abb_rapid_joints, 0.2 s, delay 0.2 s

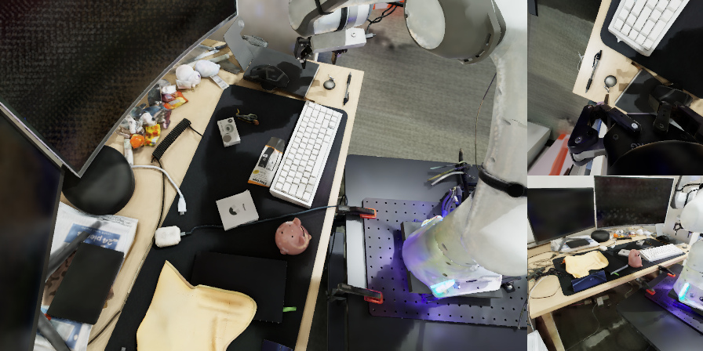R joints -40 28 -24 -114 15 141 3, 278 -546 87, -1 -2 -100, 97 24 -1, 88. Camera 396 226 839, 3 -46 -89, -100 -6 0
MoveAbsJ [-39.8,28.3,-23.6,-114.2,14.9,141.0,2.7], vmax, fine, tool0;
g_MoveTo 87.9;

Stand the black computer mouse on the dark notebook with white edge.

MoveAbsJ [-41.1,29.7,-18.7,-108.2,12.2,136.8,-13.8], vmax, fine, tool0;
